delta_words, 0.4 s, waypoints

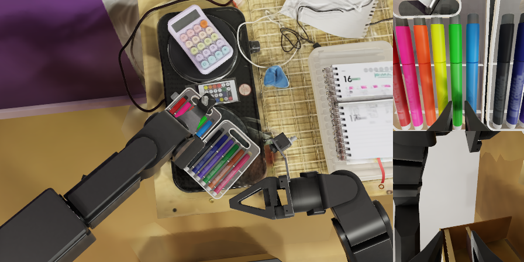R 73 687 24, -96 26 -12, 25 97 3, 29. L -31 814 152, 10 99 10, 74 0 -68, 12. Camera 899, 0 98 21, 100 0 0

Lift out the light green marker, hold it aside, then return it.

R right 0 tipaway 0 open 1 L right 1 down 4 away 6 tipaway 0 open 1
